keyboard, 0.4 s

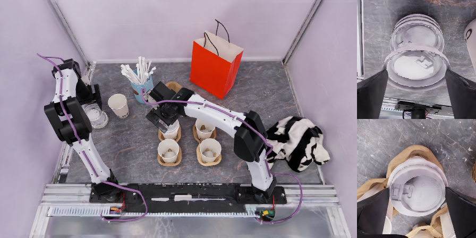R -73 821 450, -36 89 28, 60 -1 80, 81. L -429 850 536, -2 100 5, 95 0 32, 80. Camera 953, -3 87 49, 100 3 0

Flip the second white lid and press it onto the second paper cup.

R> d1 f2 w1 x1 L> d1 s1 z3
